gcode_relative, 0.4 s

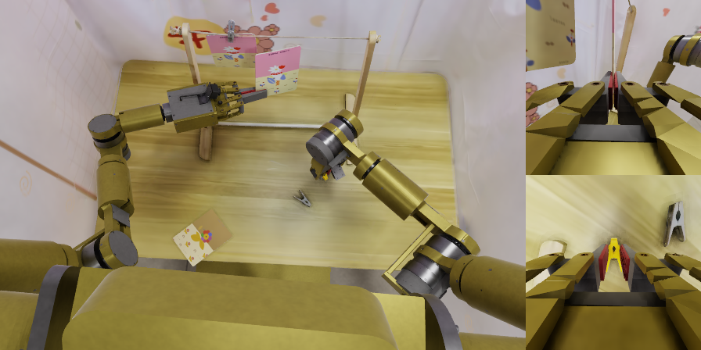R 420 -151 31, 1 1 -100, -56 83 0, 18. L 511 35 303, 34 -94 -6, -91 -35 21, 1. Camera 66 -11 1170, 28 2 -96, 9 -100 0

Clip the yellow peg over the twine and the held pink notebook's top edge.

T1 G91 G1 X-7.1 Y-0.7 Z6.6 A0.1 B0.2 C19.3 S17.6
T2 G91 G1 X0.0 Y0.0 Z0.0 A0.0 B0.0 C0.0 S0.0
